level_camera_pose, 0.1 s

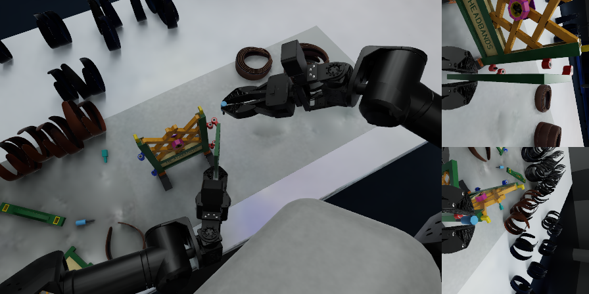R 13 563 341, -86 50 13, 15 0 99, 14. L -14 745 233, 5 50 86, 100 2 -7, 10. Camera 872, 0 93 38, 100 0 0
R503641335414550513515500599014 L497686308505550586600502493010

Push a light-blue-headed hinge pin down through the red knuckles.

R503641335414550513515500599000 L497686310504551586600500495000
